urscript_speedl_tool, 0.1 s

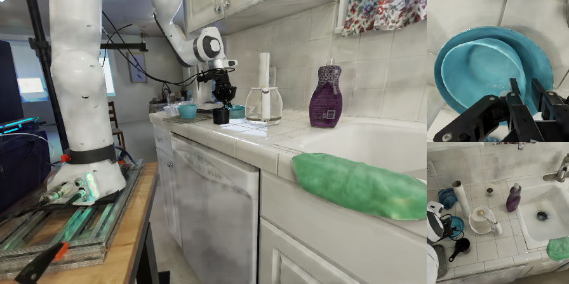R 65 121 1021, 22 97 7, -76 13 64, 16. Camera 375, -1 28 96, 100 4 0

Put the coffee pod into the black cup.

speedl(in_tool([-0.004, -0.011, -0.095, 0.00, 0.00, 0.00]), a=5)
rq_move(208)
